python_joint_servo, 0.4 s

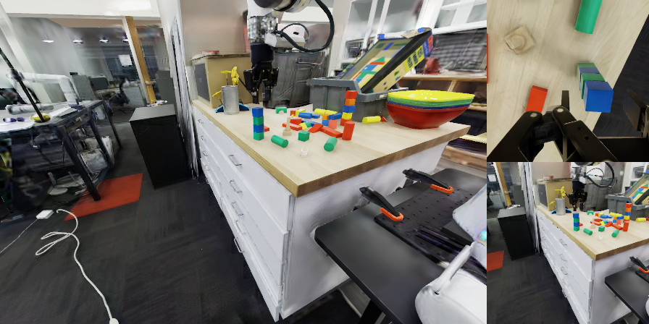R joints 8 10 14 -117 -2 129 4, 548 216 147, 3 1 -100, -30 95 0, 58. Camera -9 534 249, 81 -34 -47, -41 -91 -6
arm.servo_j([0.136, 0.166, 0.250, -2.035, -0.035, 2.244, 0.076])
arm.gripper.move(0.058)

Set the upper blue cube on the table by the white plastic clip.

arm.servo_j([0.150, 0.230, 0.250, -1.954, -0.048, 2.197, 0.123])
arm.gripper.move(0.057)
